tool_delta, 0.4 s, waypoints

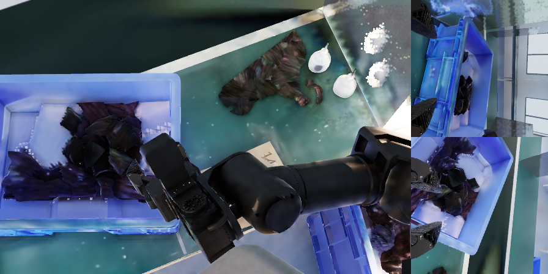R -100 880 267, -40 67 63, 84 0 54, 48. L -260 911 29, -24 29 93, 96 -3 26, 92. Camera 1101, 0 95 32, 100 0 0

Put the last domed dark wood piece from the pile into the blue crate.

done
